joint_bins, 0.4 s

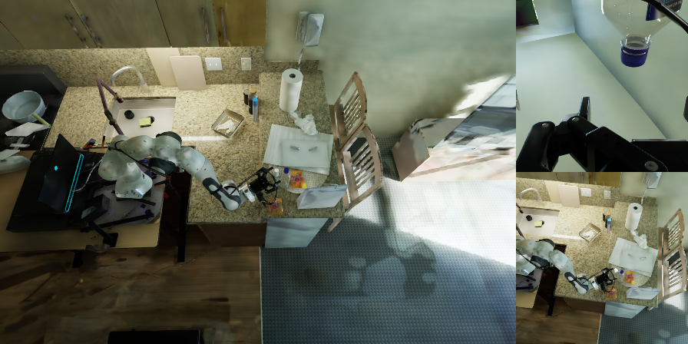R joints -18 53 -4 -94 149 95 -157, 821 -172 307, 91 24 35, -26 97 1, 88. Camera 601 -813 1644, 8 45 -89, 99 -17 0

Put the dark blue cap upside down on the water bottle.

129 123 124 119 128 123 129 255
